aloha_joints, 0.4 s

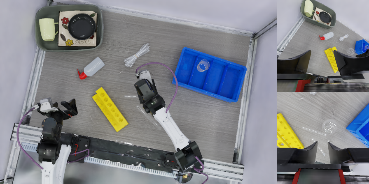R joints 42 104 88 -49 10 12, 314 -47 132, 42 16 -89, 46 -89 5, 39. L joints 5 25 45 -46 -6 -24, 194 323 237, 88 17 -43, 34 -88 33, 86. Camera 147 -22 1526, 12 1 -99, 18 -98 1
[0.083, 0.429, 0.782, -0.803, -0.097, -0.419, 1.00, 0.729, 1.807, 1.532, -0.856, 0.168, 0.212, 0.45]

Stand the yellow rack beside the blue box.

[0.083, 0.429, 0.782, -0.803, -0.097, -0.419, 1.00, 0.865, 1.888, 1.686, -0.981, 0.148, 0.254, 0.57]
